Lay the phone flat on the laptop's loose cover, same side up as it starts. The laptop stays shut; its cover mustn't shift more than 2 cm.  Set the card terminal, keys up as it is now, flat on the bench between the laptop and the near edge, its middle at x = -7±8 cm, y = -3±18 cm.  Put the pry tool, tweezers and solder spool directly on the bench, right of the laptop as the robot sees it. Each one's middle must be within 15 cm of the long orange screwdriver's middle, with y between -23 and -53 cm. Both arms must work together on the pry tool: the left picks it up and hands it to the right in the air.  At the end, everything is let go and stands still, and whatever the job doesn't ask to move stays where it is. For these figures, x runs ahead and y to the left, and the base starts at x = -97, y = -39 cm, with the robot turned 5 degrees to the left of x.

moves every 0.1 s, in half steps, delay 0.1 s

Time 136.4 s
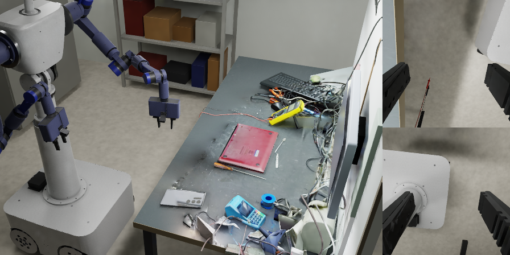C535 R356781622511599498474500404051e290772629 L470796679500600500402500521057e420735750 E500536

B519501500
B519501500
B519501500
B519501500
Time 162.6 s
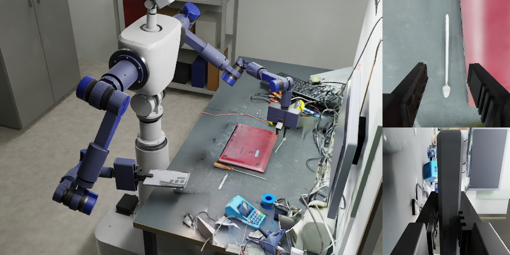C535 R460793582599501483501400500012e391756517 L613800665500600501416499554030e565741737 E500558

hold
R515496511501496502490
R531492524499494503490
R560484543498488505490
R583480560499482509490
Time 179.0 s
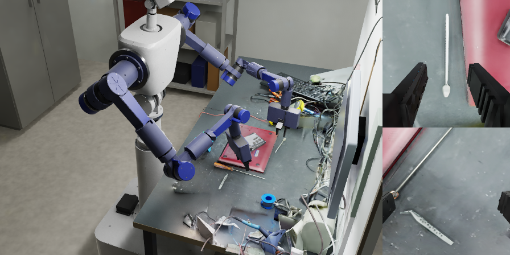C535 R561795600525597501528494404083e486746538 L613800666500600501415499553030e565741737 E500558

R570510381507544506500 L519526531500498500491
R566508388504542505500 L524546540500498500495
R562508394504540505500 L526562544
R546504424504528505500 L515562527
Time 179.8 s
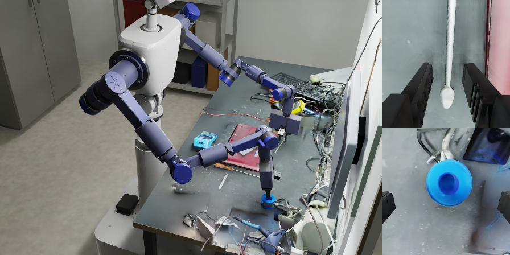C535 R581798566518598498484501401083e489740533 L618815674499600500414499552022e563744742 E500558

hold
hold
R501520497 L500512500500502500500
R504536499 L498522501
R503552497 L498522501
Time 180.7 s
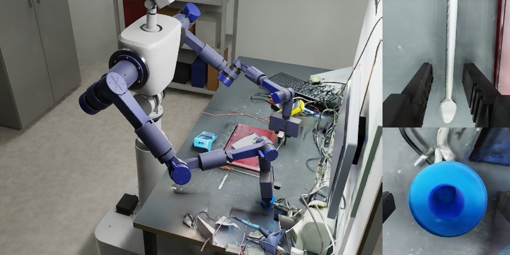C535 R582811565518598498484501401083e488743536 L618819674500600500415500552022e562745741 E500558

R500506500500500500460
R500500500500500500460
R500500500500500500460
R500500500500500500460
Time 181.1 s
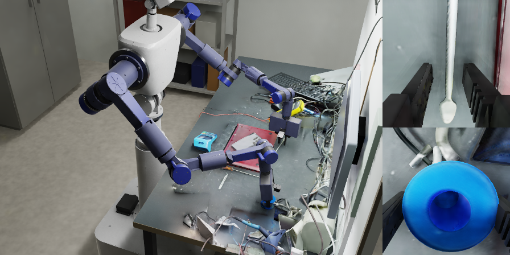C535 R582813565518598498484501401060e488743536 L618819674500600500415500552022e562745741 E500558

R500500500500500500460
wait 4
R500488500
R500476500
R501458502
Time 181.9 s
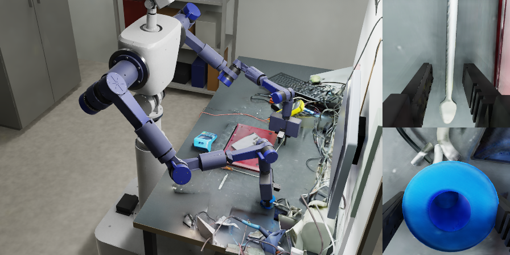C535 R582813566517598498484501401060e488743536 L618819674500600500415500552022e562745741 E500558

R500444500
R502452499
R502466499
R500484500
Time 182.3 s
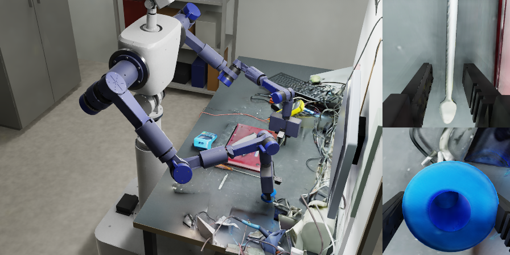C535 R582803565517598498485500401060e489741535 L618819674500600500415500552022e562745741 E500558

Re498504507
hold
hold
hold
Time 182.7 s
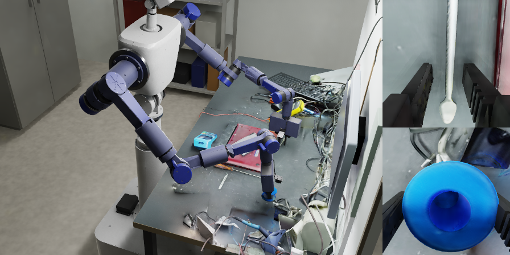C535 R582801565518598497484500401060e489741535 L618819674500600500415500552022e562745741 E500558

hold
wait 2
R495500510500512500490
R490500523500522500490 L498502501
R480500547500540500490 L500502500500502500478
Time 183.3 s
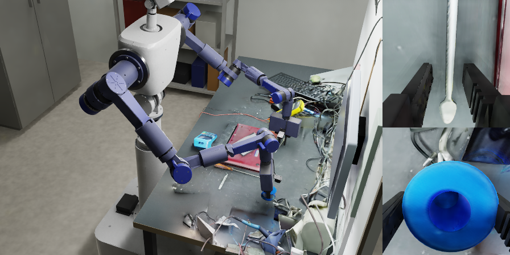C535 R582801566518598497480501402060e489742536 L618819674500600500415500552022e562745741 E500558

R470502561500556500490 L500502500500502500478
R466500573500564500490 L498500501500500500490
R464500578498568501490
R464502578500570500490
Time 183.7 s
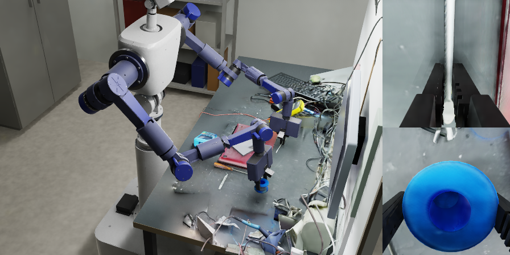C535 R575801579514598489438501422060e489746549 L619819674500600500415500553006e562745741 E500558

R464504572500570500490
R471522558501550502490 L500486500
R480536547501530502490e484512558 L500470500
R490542523500514500490e483512534 L499444498
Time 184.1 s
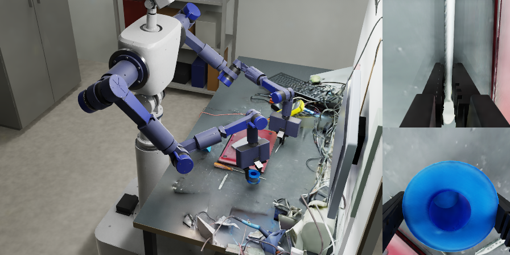C535 R568804593508598484410500456060e487748564 L618818674500600500416500554006e562745741 E500558

R497542510 L502426499
R500534500 L504438500
R497528499 L503456501
R498514501 L500478500
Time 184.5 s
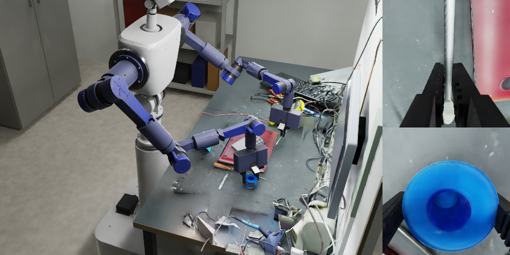C535 R567812595507599484409500459060e485750568 L618806674500600501416499554006e565742742 E500558

R500504500 L502494499
hold
hold
R500500500500500500524
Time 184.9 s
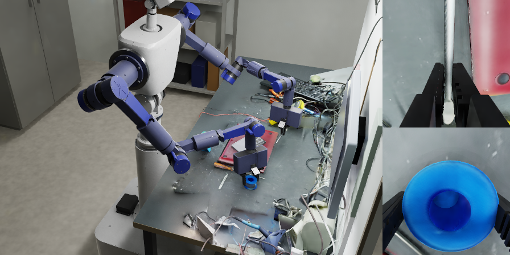C535 R567813595507599484409500459060e485750568 L618804674500600500416500554006e565742743 E500558

R500500500500500500524
R498502501500500500518
R500500500
hold
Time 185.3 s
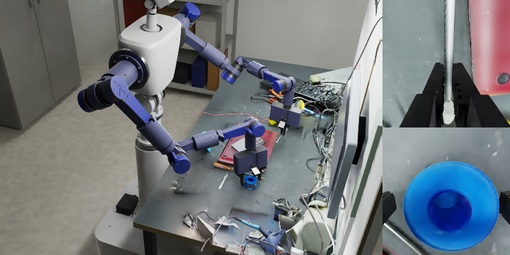C535 R567813595507599484409500459082e485750568 L618804674500600500416500554006e565742743 E500558

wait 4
R497484503 L485496489498498501496
R496466506 L474492478496498501496
R496446512504504499460 L452484459491496504496
R496432517506508500460 L433478443490494506496
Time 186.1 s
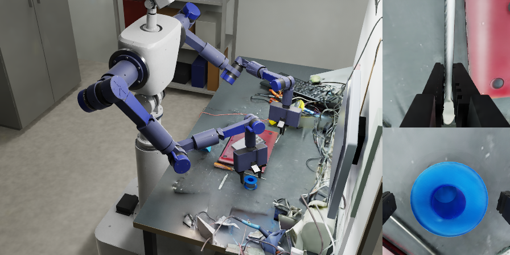C535 R567808596508599485408501460075e485750568 L615802671500600498415501552006e564742742 E500558

R492434524522530500461 L417476431488494509496
R493440531536548499478 L410472423486494508496
R489444532541554501490 L405472421484494508496
R490444534541554501500 L405470421484494508496
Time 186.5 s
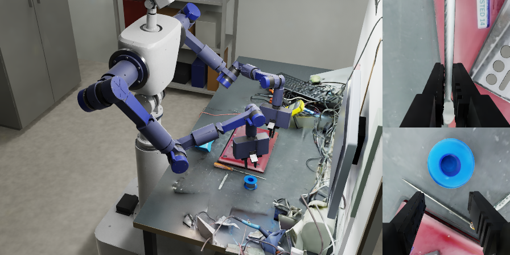C535 R566794601506600501401507486033e484750572 L597797656494599488412501547006e560747738 E500558

R493448537540554499500 L414474428488494507496
R496452538540554499500e466514562 L423476435488494507496
R501462540537548501500e469508564 L443482453491496505496
R503472542532540500500 L462490470495498504496
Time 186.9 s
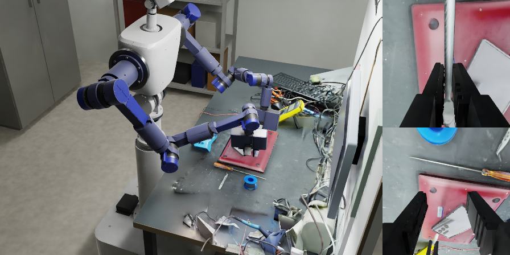C535 R565784608512596525403506523031e479753580 L581791643490597479410500543006e555751732 E500558

R512482553517520500500 L481496484e486510486
R519486566504504500500 L494500496e489508494
R521492558
R518500545
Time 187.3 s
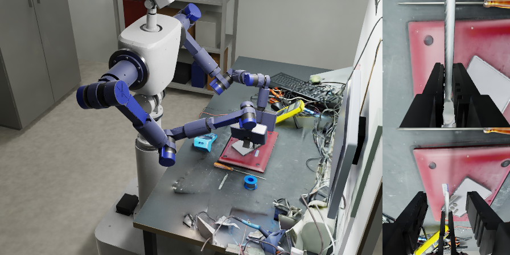C535 R567779620517592536409500541031e477751589 L577790638489597477409500542006e552753729 E500558

R509502522e508496493
R502500506e505502485
hold
hold
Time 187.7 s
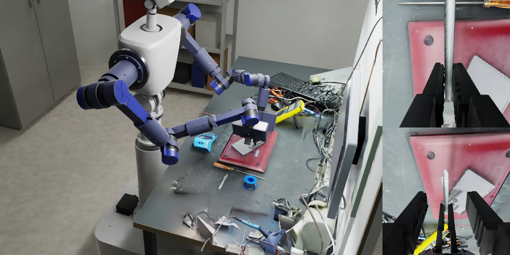C535 R569779624517592536409501541031e479749590 L577790639489597477409500542006e552753729 E500558

hold
R503514507
R504528516
R505532517
R505532513
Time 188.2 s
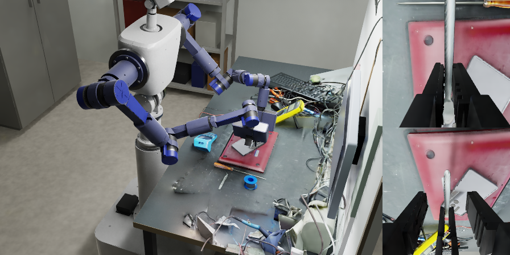C535 R570783626517592536409501541031e478750590 L577790639489597477409500542006e552753729 E500558

R503518507500500500470e502506484
R499504503500500500470e502504484
R499500498498500501483
hold
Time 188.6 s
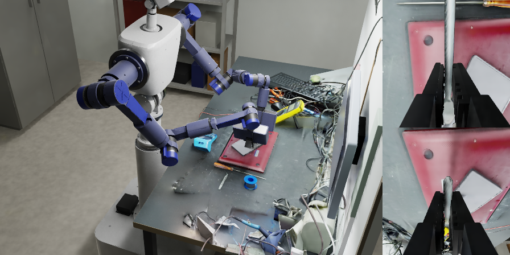C535 R570786627517592536409501541005e478750589 L576790639489597477410500543006e552753729 E500558

hold
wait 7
L500500500500500500526
L500500500500500500526
L500500500500500500516
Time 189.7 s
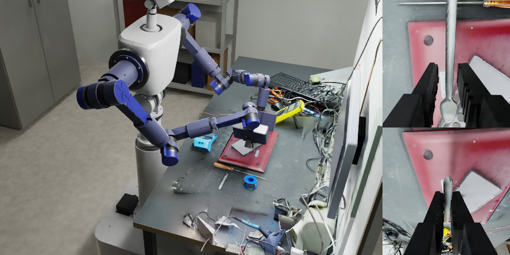C535 R570786627517592535409501541005e478750589 L576790639489597477409500542022e552753729 E500558

hold
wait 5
L502482506
L504464509
L518450536
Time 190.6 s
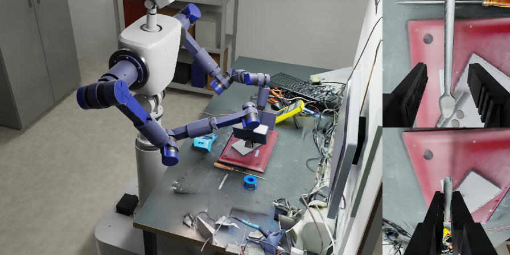C535 R570786627517592535409501541005e478750589 L577789639489597477409499542030e552753729 E500558

L529442564
R492504486502500499496e492516475 L539450583
R483508472504500499496e482526466 L542462591
R465518443506500498496 L534474570
